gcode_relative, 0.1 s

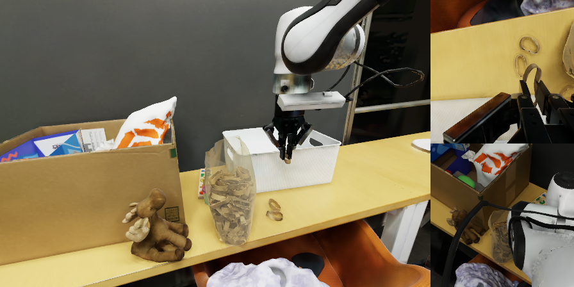R 683 -9 193, 1 -1 -100, 52 85 0, 14. Camera 368 470 427, 75 -56 -34, -61 -79 -4

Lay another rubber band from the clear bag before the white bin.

G91 G1 X-1.7 Y-3.4 Z-11.4 A0.0 B0.2 C-0.1 S0.4
